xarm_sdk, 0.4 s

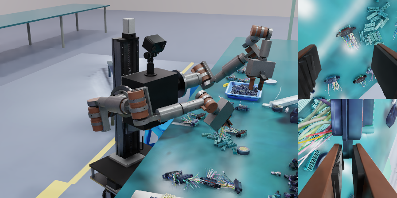R 589 24 140, 7 73 -68, 23 65 72, 8. L 594 253 280, -6 -17 -98, -39 -90 18, 50. Base. Camera 1442 -1400 861, -66 67 -34, 71 70 0
right.set_servo_cartesian([589.0, 23.6, 140.5, 133.2, -6.9, 167.8])
right.set_gripper_position(98)
left.set_servo_cartesian([594.4, 252.6, 279.5, 169.5, -0.8, -23.2])
left.set_gripper_position(589)
base.move(0.0, 0.0, 0.0)

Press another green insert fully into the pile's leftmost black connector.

right.set_servo_cartesian([583.3, 37.4, 137.5, 135.7, -11.2, 164.4])
right.set_gripper_position(0)
left.set_servo_cartesian([594.5, 252.8, 279.5, 169.5, -0.8, -23.2])
left.set_gripper_position(585)
